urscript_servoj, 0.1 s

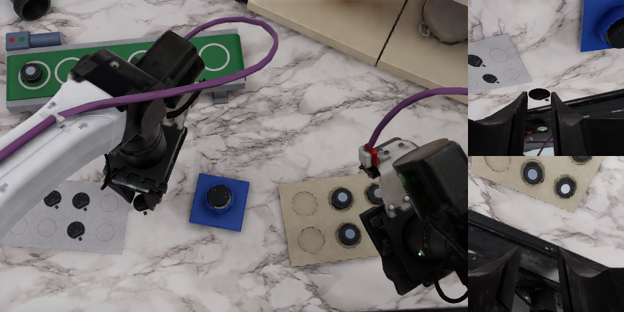R joints 32 64 49 -56 1 1, 172 -197 117, 28 17 -95, 52 -86 0, 43. L joints -32 104 79 -63 1 -15, 254 135 85, 2 -2 -100, -29 -96 2, 23. Camera 23 18 853, 35 0 -94, 3 -100 1
servoj([0.5518, 1.1099, 0.8594, -0.9800, 0.0131, 0.0103]) # right
rq_move(126) # right
servoj([-0.5582, 1.8209, 1.3789, -1.0976, 0.0173, -0.2687]) # left
rq_move(186) # left

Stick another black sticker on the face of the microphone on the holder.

rq_move(124) # right
servoj([-0.6523, 1.9453, 1.5750, -1.1972, 0.0141, -0.2571]) # left
rq_move(216) # left
